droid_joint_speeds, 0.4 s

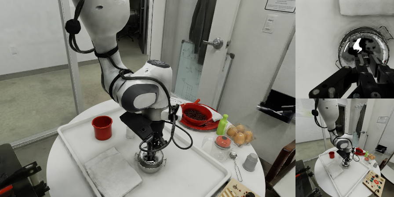R joints 4 46 -6 -117 13 163 -5, 562 -28 88, 0 0 -100, 12 99 0, 16. Camera 167 -364 606, 63 60 -50, 71 -70 5

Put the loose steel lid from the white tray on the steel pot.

[-0.01, 0.07, 0.02, 0.02, 0.01, 0.05, -0.01, 1.00]
